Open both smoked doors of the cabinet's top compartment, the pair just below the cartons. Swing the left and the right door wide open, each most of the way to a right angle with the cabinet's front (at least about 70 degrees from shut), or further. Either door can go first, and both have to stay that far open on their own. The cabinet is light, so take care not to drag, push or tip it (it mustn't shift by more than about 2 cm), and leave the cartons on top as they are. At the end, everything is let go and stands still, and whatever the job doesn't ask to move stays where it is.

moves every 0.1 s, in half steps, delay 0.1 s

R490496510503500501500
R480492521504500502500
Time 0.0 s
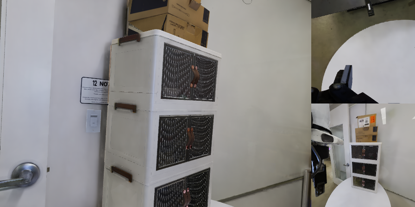C501 R622495376507599492408503461088e657412270

R455482549510498506495
R432472574514498508495
R401460604520498511491
R382452624522498515495
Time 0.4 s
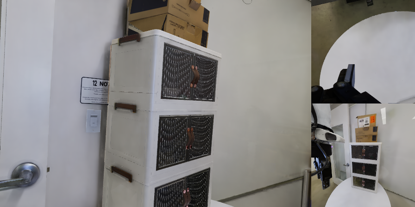C501 R616492383504600499409503459082e656411273

R370448638524498514491
R367448645524500514495
R366448647523500516489
R364448648523500516494
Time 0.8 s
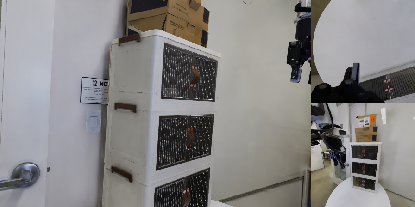C501 R598485401497599513410503457072e651407285

R365448650523498516490
R365448650525498515495
R362446649525498515490
R362446649524500518494
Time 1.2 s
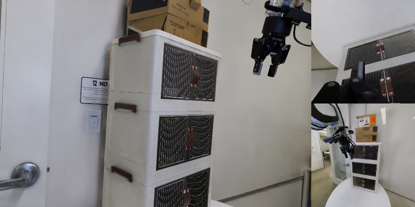C501 R580478421489596527411503455060e643404299

R362446649524500518492
R363446651524498518500
R362444652526498517500
R362444652526498517500
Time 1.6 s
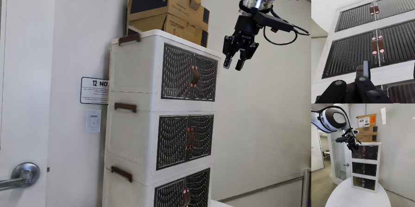C501 R561471440481590539412502453052e634405312

R374448638523498516500
R388454625520498514500
R415464600516500512500
R435468579512502509500
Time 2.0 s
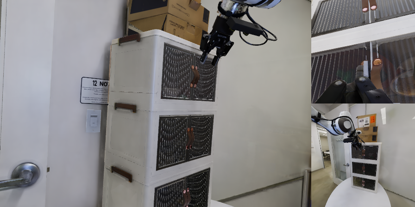C501 R546465456475585547413501451052e626408325

R458476552508502507500
R473478534507502505500
R484482521505502504500
R488484516
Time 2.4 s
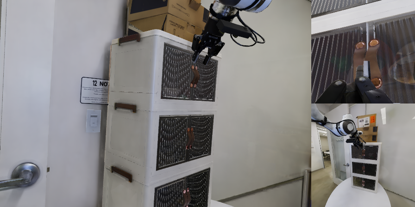C501 R542464461473583549413501451052e623411330

R492486514
R491488512
R493490511
R495494507
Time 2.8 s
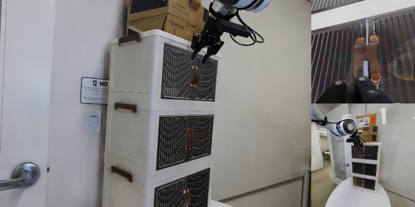C501 R541463462473582550413500451052e622411330

R497498506
hold
hold
hold
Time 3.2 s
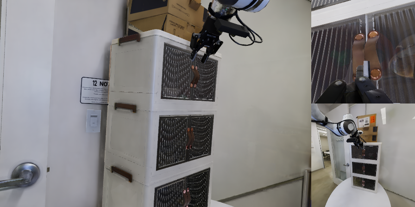C501 R540462463472582550412500452052e622411331

hold
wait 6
R504514502500500500486
R505528509500502500486
R510552517500502500489
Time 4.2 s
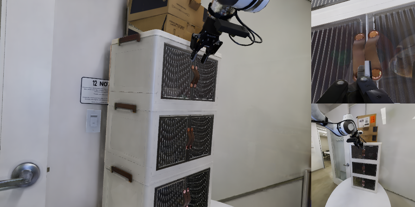C501 R540463463472582550412500452040e622412332

R514574524
R515578530
R516574535
R507554535
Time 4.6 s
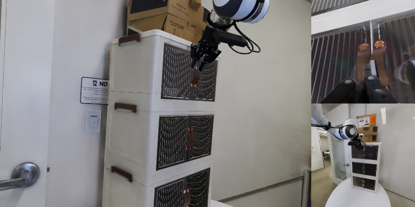C501 R541473467473582551412500453038e620413335

R498538536
R491520533
R488506535
R491500528
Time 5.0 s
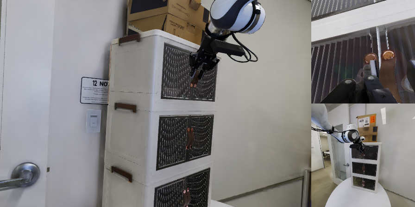C501 R540478471473582551411500454038e619415338

R495498524
R497498523502496499462
R499498522502496499462
R497500523502496499465
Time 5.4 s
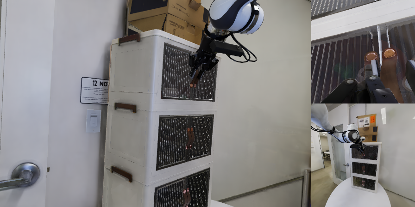C501 R541477472474582550411500454026e618416339

R488500519503494501474
R488500519503494501483
R489500518503496501487
R489500518503496501487
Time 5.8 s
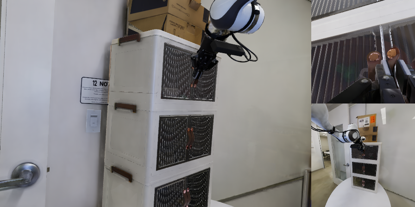C501 R541477472474583550411501454013e618416338

R489500518503496501487
R489500518
R489500518
R489500518
R489500518
R489500518
R489500518
R489500518
R500502504503500501490
R512504488503506501490
R528504461503520501490
R546504432503532501490
R560504396500546500490
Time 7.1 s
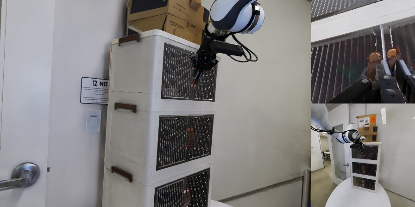C501 R542477470478581554408502460011e619414336

R569504368498554501490
R562502348498560504490
R553502333496562505490
R535502325493564504490
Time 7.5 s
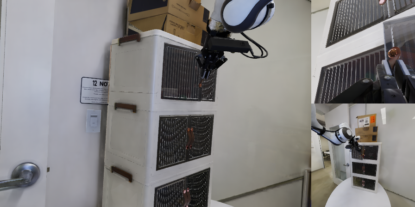C501 R550478456495580559401502489011e623409326

R515502323496564505490
R493502326496564505490
R475500334498564504490
R455500343499562505490
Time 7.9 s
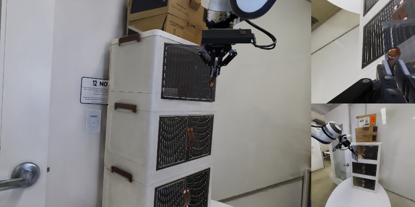C501 R552478434515581556403502523011e627406316

R442500356500562504490
R436500382500556504490
R436500410499550503490
R452500442497540502490
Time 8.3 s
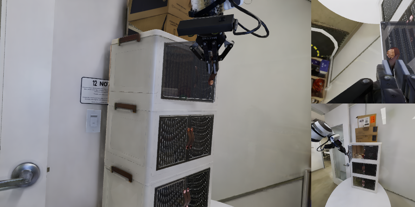C501 R543478413529581551413499550010e624406313

R464498463496530500490
R475498477494518501536
R480498486493510500536
R487500489493506500534
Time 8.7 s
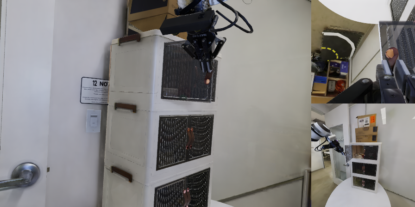C501 R539477410534580549419498559020e620408315

R497504488492506498526
R504506486492506498517
R505506485492504498509
R507506484491504496500
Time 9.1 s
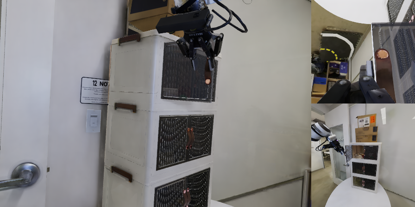C501 R538477410534580549420497560046e618408316

R505506485492502498500
R501504490493502500500
R501502495
hold
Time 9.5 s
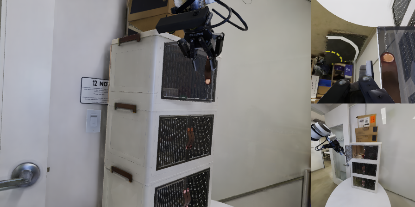C501 R538478408535582546421499562046e618408316

hold
hold
hold
R496498486498494501500
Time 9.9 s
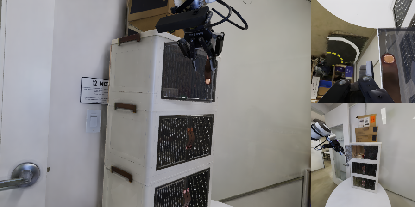C501 R538478408535582545421500561046e618408316

R492496470497492502500
R502492448493478504500
R516488433492468507500
R553486437492450509500
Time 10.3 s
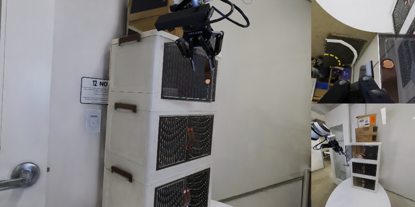C501 R537477404532584544417503555046e621407314

R586488445491438512500
R617492478490426510500
R636496504490420510500
R634502540493418508500
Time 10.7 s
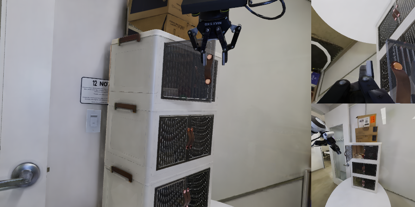C501 R547474401515588545403504525046e635404305

R621508564496418509500
R594512586500422507500
R571514602503424505500
R543516618506426506500
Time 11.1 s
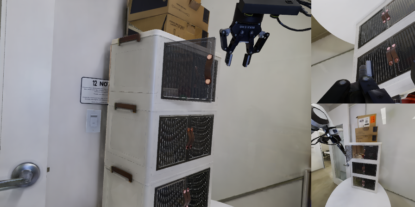C501 R565473416495590544401502486046e648404301

R520518630508428507500
R493520643513432506500
R473518657516438507500
R448516669519444505500
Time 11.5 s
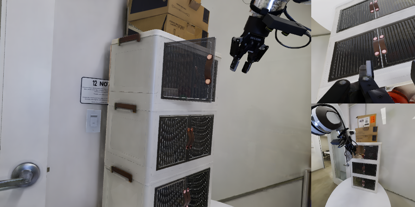C501 R569475434475588540412497452046e646405309

R432514678519450505500
R420512674520460502500
R415512668519468501500
R417512643514478496500
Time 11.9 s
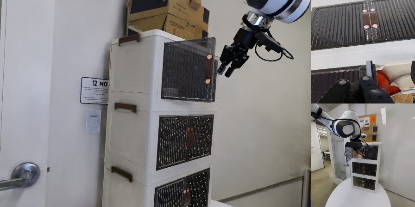C501 R559476456460583539426496433046e629408322

R425514622510486497500
R440510600507492496500
R453506583503496498500
R468504565
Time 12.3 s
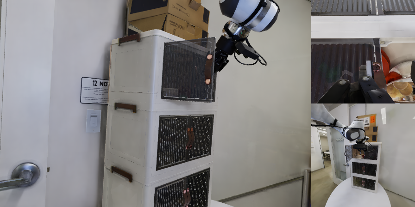C501 R548478470458582539431500427046e614415333

R479502552
R489500541
R493500532
R499502526
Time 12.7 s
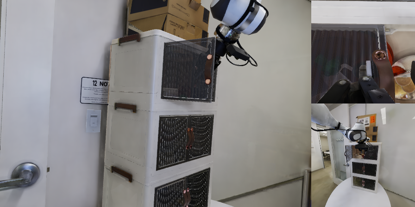C501 R543478475458582539432501426046e609419338

R501502522
R504502519500504500460
R506502515500504500460
R509504511498504501460
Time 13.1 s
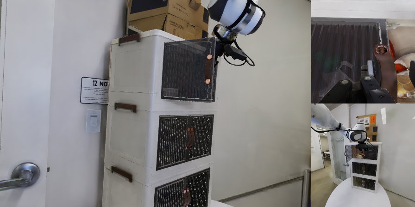C501 R542477476458582539433501426034e608420339

R508504509498504501466
R505504509498504501475
R501504506498504501480
R501504506500504500480
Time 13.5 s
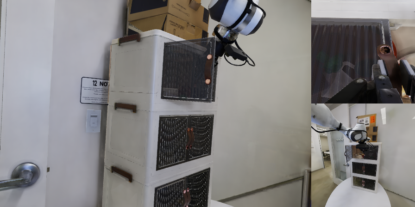C501 R543477477458582539433501426020e608421340

R501504506500504500480
R501504506
R501504506
R501504506
R501504506
R501504506
R501504506
R501504506
R511504496500500500490
R520504486500498500490
R542504469500490500490
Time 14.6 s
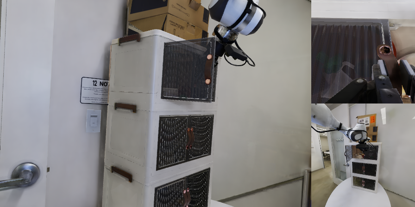C501 R543477477458582539433500426020e609420339

R565504453500484500490
R602504436500474500490
R632504425500466500490
R658504429500462500490
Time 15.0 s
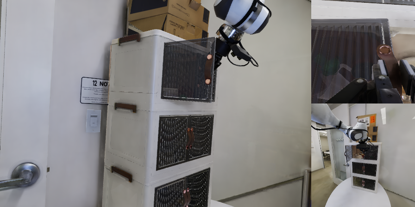C501 R550477472454582534440500420020e614417337

R672504437500462500490
R676502460503464501490
R672502478504466502490
R663502502504466502490
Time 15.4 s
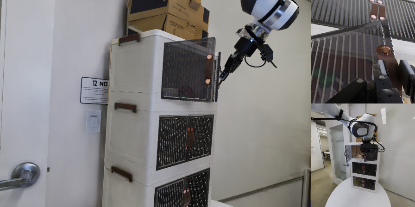C501 R573478466449583523458499409020e624413335

R652502518504466502490
R638500538504464502490
R629500550503462501490
R612500557502464499490
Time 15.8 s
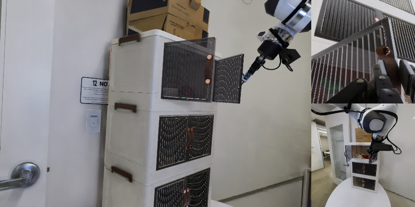C501 R593478470444581515473500404019e629415341

R599500563501468497490
R578500554502478496490
R563500549501486495490
R550500538501496495527
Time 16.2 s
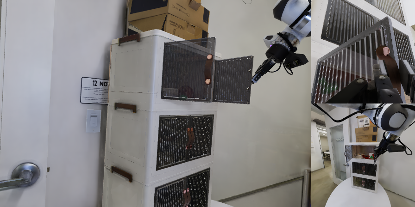C501 R603478476441581506489500401019e630423353

R539500531501500495527
R533500525501504495527
R521498513501504497518
R510496506499502498510
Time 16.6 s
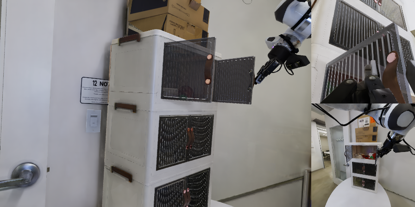C501 R607479480443582507490501401044e631426357

R505494501
R504494500
R506496499
R506498499
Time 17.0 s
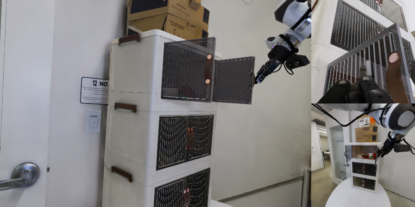C501 R607478480443582507490501401046e631427358

R504498500
hold
hold
hold
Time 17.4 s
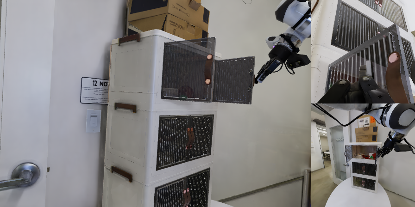C501 R608478480443582507489500401046e632427358

hold
R515496494500500500514
R532492488500500500514
R561482478500500500540
